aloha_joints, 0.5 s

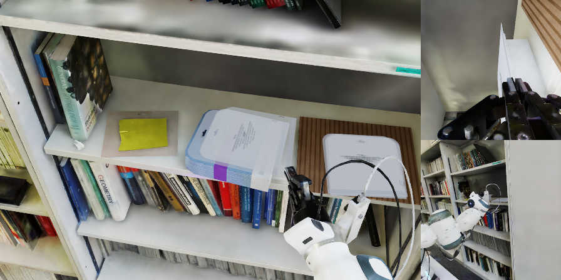R joints 89 -80 -85 -110 -128 179 -39, 699 -113 494, 95 31 -1, -1 0 -100, 3. Camera -5 -4 1354, 68 7 -73, 9 -100 -1
[1.553, -1.391, -1.489, -1.912, -2.235, 3.131, -0.682, 0.03]

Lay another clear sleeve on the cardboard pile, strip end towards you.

[1.577, -1.386, -1.492, -1.882, -2.252, 3.140, -0.660, 0.00]
